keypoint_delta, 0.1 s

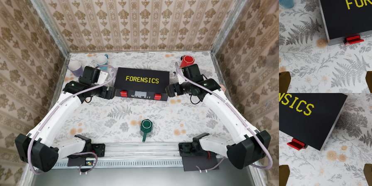R 197 699 443, -20 82 53, 93 0 36, 89. L -195 701 435, 18 83 53, 95 0 -32, 89. Camera 901, -1 86 51, 100 1 0

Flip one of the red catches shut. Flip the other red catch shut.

done
